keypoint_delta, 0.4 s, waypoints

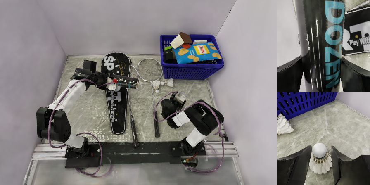R 289 874 483, 62 11 78, 78 -2 -62, 40. L -168 759 558, 61 65 45, -16 66 -74, 65. Camera 949, 2 85 52, 100 -2 0

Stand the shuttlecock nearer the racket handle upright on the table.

R500476501493501503501501499 L500500500507473531494527470
